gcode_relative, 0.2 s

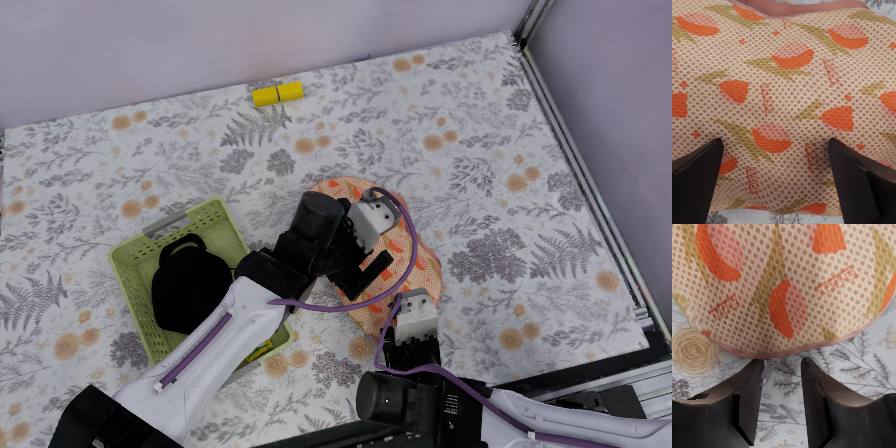R 180 -122 31, 70 -6 -72, -4 -100 4, 30. L 332 -88 68, 20 -71 -67, -94 -34 9, 76. Camera 149 -3 772, 33 -8 -94, -24 -97 0

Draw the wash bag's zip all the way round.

T1 G91 G1 X-0.5 Y-16.3 Z-2.4 A-0.3 B-1.5 C7.5 S30.0
T2 G91 G1 X0.0 Y0.0 Z0.0 A0.0 B0.0 C0.0 S76.3
